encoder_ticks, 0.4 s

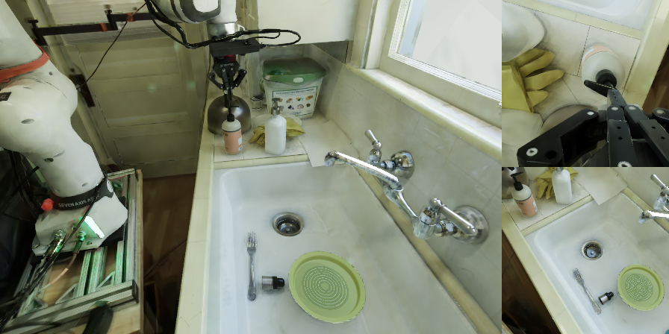R joints -1 -9 24 -135 4 128 -70, 442 195 213, 1 -1 -100, -100 -1 -1, 0. Camera 245 -604 509, 25 77 -58, 94 -34 -5
2039,1946,2325,510,2096,3501,1252,0

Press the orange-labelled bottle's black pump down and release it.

2041,1946,2324,510,2103,3502,1253,0
